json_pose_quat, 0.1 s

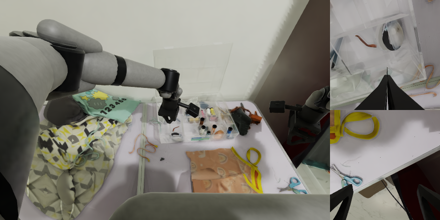R 410 -388 140, 0 1 -100, 87 -49 0, 83. L 501 42 91, -1 1 -100, -97 26 2, 0. Base. Camera 65 61 607, 70 0 -72, 1 -100 1
{"right": {"position": [0.410, -0.388, 0.140], "rotation": [0.002, -0.863, -0.505, -0.002], "gripper": 0.083}, "left": {"position": [0.501, 0.042, 0.091], "rotation": [0.002, 0.608, -0.794, -0.008], "gripper": 0.000}, "base": [0.000, 0.000, 0.000]}

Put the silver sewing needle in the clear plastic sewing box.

{"right": {"position": [0.410, -0.387, 0.140], "gripper": 0.084}, "left": {"position": [0.513, 0.032, 0.092], "rotation": [0.000, 0.604, -0.797, -0.007]}}
